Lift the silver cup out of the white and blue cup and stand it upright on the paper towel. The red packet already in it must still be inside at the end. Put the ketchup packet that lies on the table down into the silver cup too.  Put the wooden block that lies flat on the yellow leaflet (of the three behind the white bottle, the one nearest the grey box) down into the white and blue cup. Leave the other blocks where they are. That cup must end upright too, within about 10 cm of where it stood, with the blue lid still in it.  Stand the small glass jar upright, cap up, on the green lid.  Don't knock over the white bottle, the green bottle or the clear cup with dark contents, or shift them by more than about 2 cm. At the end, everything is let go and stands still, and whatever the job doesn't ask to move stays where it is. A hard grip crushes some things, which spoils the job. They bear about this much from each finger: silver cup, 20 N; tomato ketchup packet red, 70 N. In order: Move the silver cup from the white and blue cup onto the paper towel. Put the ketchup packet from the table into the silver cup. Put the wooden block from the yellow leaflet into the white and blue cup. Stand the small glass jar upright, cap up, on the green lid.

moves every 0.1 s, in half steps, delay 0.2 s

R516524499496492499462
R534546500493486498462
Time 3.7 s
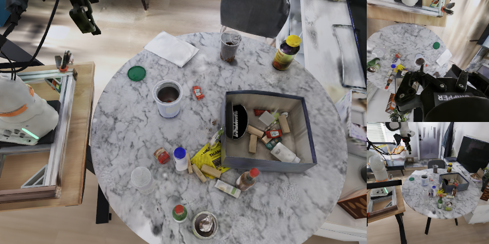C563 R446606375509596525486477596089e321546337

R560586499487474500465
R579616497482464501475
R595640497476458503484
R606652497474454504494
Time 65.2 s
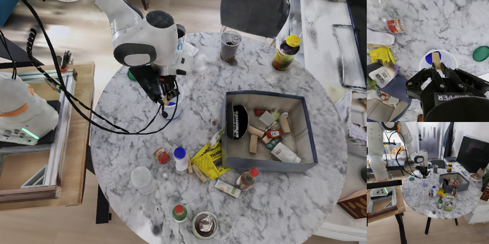C563 R486692372500600499444501583025e411540357

R506520507
R506510507502500499514
R506504507502500499505
R504504507502500501505
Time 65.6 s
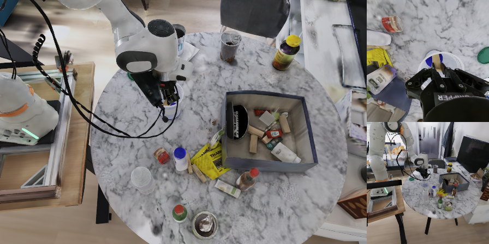C563 R486698372500600499444501583025e415543358

R502504506
R502506506
R499506504
R501504502
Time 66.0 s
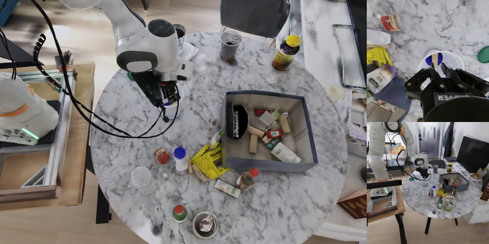C563 R487698373500600500444500583030e415543358

hold
hold
hold
hold
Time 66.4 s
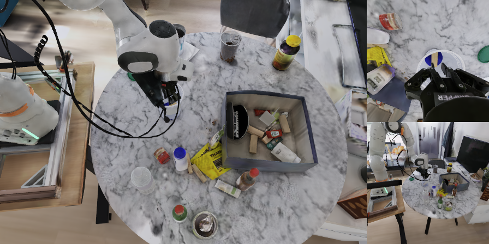C563 R487698373500600500444500583030e416544358

hold
hold
hold
hold
R498478499
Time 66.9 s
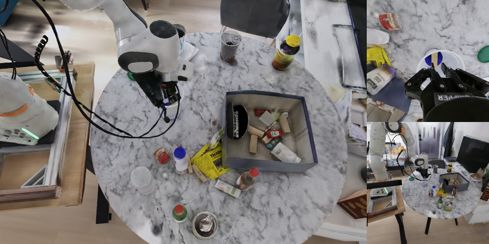C563 R487698373500600500444500583030e416544358

R498456499
R498434499
R498418499
R495412497
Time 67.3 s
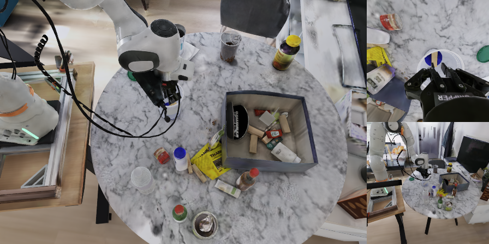C563 R487697373499600500444499583030e415543358

R493410496
R489406491498504499500
R488402487498506499500
R486398475497514497529
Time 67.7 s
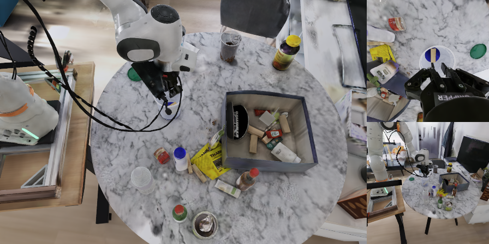C563 R488686374499600501444499583030e408538356

R485394465497522497529
R480412435497546497526
R474430412496564499516
R470478392496580499508
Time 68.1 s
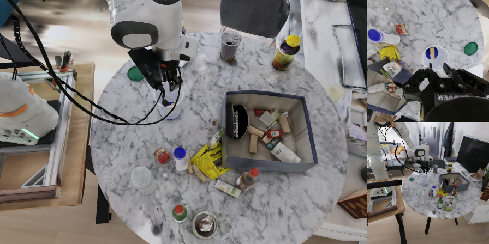C563 R488672372499600502449498586047e398534353

R467518383496588499500
R464556381496592499500
R469580384495594497500
R475596389495594497500
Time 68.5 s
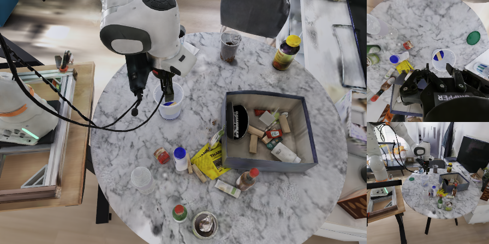C563 R486667357498600502484498599059e393532349

R480604391495596497500
R483612394498596499500
R487616393498594499500
R489620401496586499500
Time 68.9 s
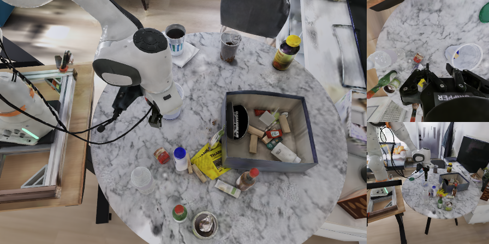C563 R482680340498600501530499595059e399534347

R491624409495578497500
R497612436495556497500
R504600457495538497500
R509566481496522499500
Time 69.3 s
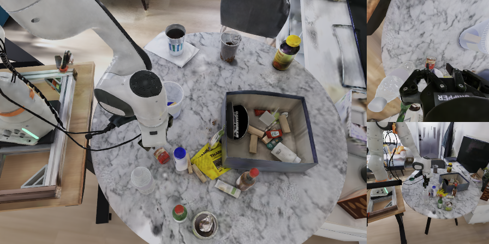C563 R479696326499600502566499575059e411540345

R512538492495514497500
R513516496497508497500
R511504497497508497500
R509500495497506497500
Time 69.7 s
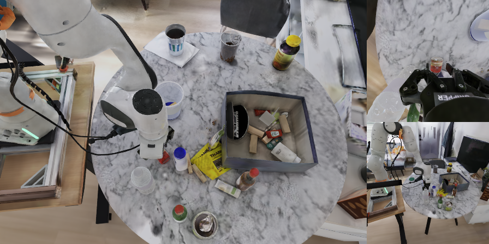C563 R478706323498600501573501568059e421546344

R505500496497506497500
R503500497497504497500
R501502498
hold
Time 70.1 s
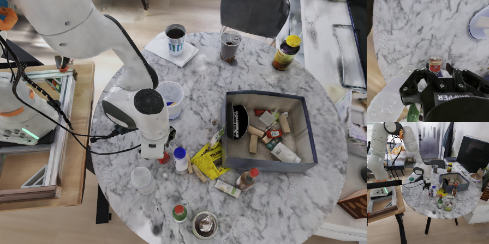C563 R480706323499600501575500567059e421547344

R496502499
R496502501
R496500501
R496498501
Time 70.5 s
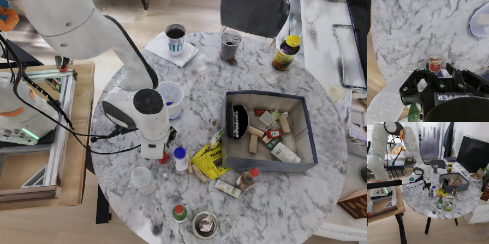C563 R480707322500600500575500566059e421547344

hold
hold
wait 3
R500510500492506494500
R499524498486512488500
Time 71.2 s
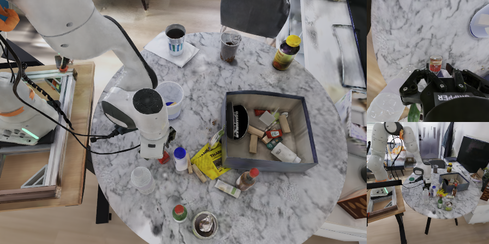C563 R480707322500600500575500566059e422547344

R498540499486510489500
R494552495490508495500
R497556490496504499500
R503556489
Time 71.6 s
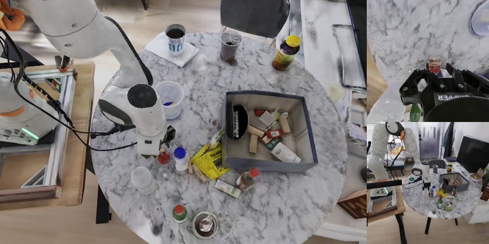C563 R480709323505600495578499563059e423548346

R508542491
R512530490
R514518492
R513512494
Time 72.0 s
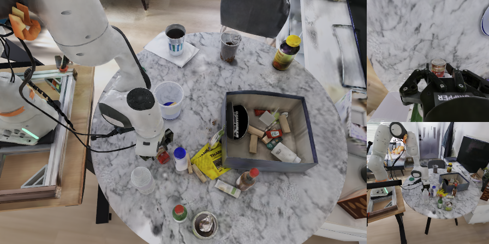C563 R478715323505600493578501563059e428552346

R513508494
R511508495
R508508493
R505508496
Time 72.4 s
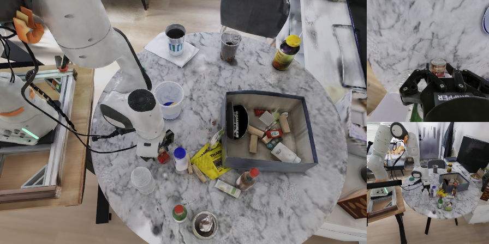C563 R479716323505600493578500562059e429553345

R501506498
hold
hold
hold
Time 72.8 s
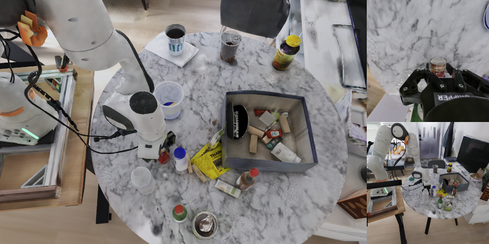C563 R480717322505600493579500561059e430554345

hold
hold
hold
hold
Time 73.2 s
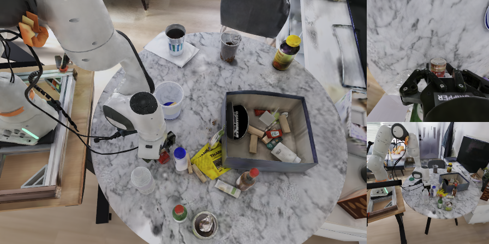C563 R480717322505600494578500562059e430555345

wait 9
R498496501500500500460
R498496501500500500460
R498498501500500500460
R498498501500500500460
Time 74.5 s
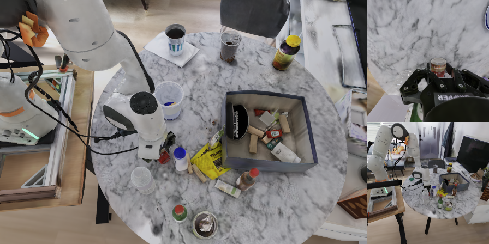C563 R480717322505600494578500562051e430555345

R498498501500500500460
R498498501500500500460
hold
hold
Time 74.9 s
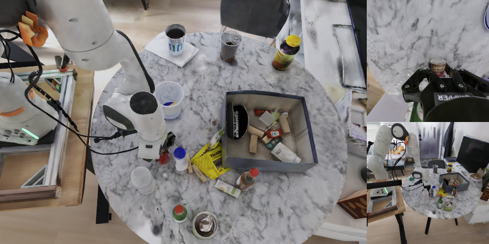C563 R480717322505600494578500562046e430554345

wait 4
R500476500
R499452502
R499424502
R498406507
R496392516
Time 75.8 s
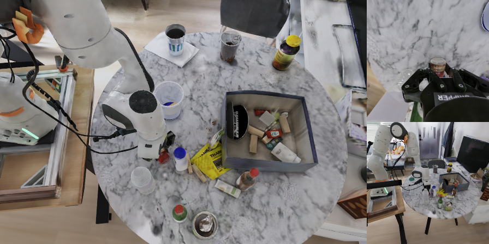C563 R480714322505600494579500562046e427552345

R495386525
R495378539
R497372551498500501490
R500370577
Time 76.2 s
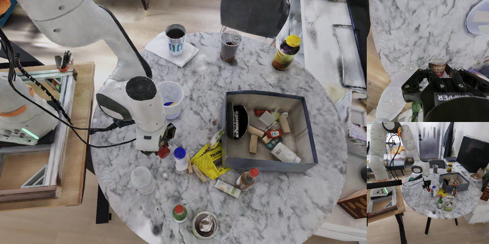C563 R481699323505600494578500563046e416543349

R504370597499498498490
R512382622499498498490
R516394637499496498490
R523418652498496499490
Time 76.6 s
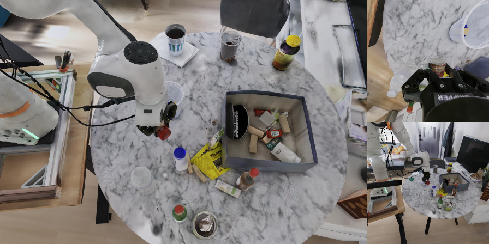C563 R482683333504600494576501564046e401534349

R534438663496494499490
R542468669494494500490
R549492671491494498490
R553526670491494498490
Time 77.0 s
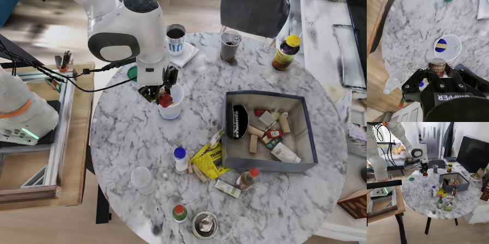C563 R484668360505600497573498568046e389531348

R555554669492496500490
R558584666492496502490
R562604663494498502490
R563622652494498500490
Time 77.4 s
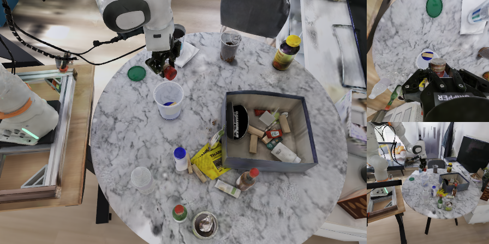C563 R486667382506600497569498572046e392532354

R562634644495498497490
R558644624
R554650609497500497490
R549654586
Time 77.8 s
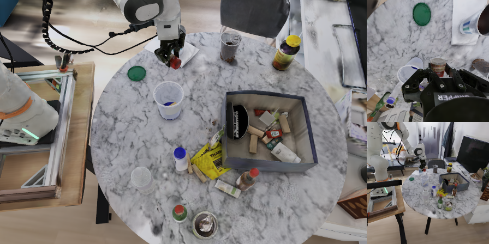C563 R491681407505600495566500575046e406541370

R545654568
R539644547
R533634534
R528608525
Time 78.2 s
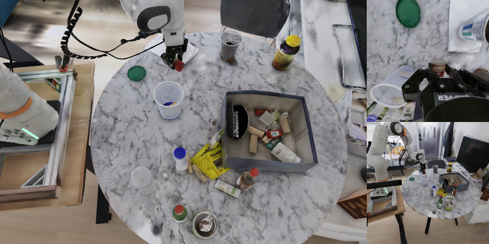C563 R493698417504600495565501576046e416552381

R525584522
R523556520501504496490
R520536519501504496490
R518526518503504495514
